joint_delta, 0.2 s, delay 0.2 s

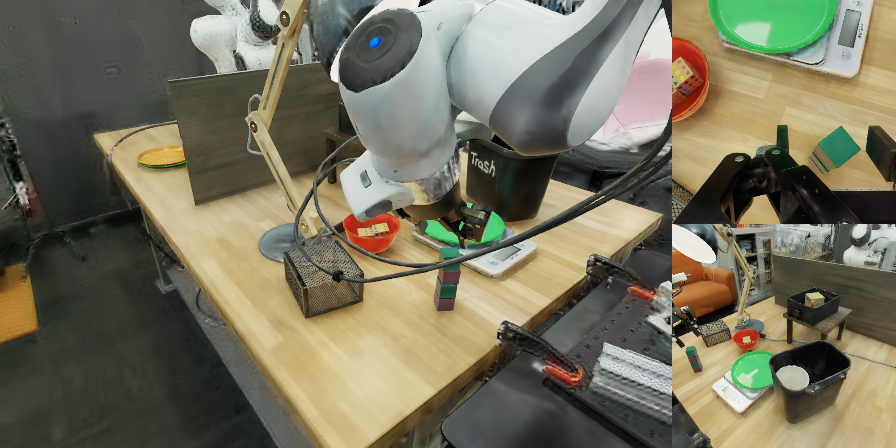R joints 19 7 22 -150 -48 127 -28, 332 139 132, 18 -59 -79, -96 -29 0, 60. Camera 29 567 434, 69 -53 -49, -61 -79 -2

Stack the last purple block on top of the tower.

R456465449452328549490501
